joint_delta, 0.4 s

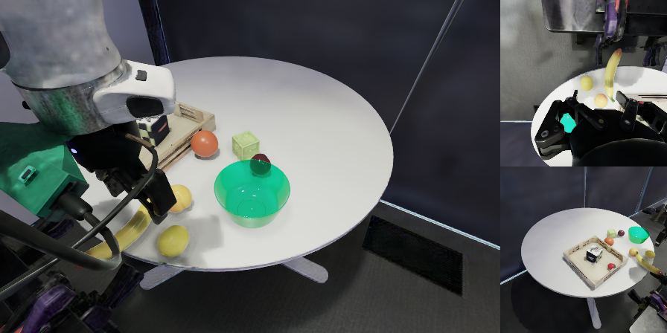R joints -6 -2 -20 -159 0 156 -25, 349 -165 150, 0 1 -100, -1 100 1, 88. Camera 243 -423 463, 61 37 -71, 53 -85 1

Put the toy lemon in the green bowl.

R495601512533593564419500
